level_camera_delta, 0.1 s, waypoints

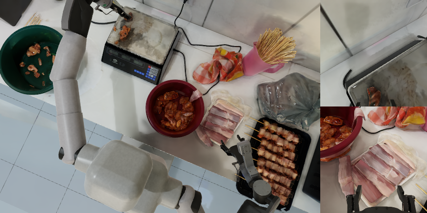R 330 941 -44, -16 71 68, 95 -7 30, 70. L -169 916 578, 37 90 22, 59 -5 -80, 60. Camera 1078, 0 99 12, 100 0 0

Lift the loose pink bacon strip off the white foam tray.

R430570500500479506500 L499500500500500500502
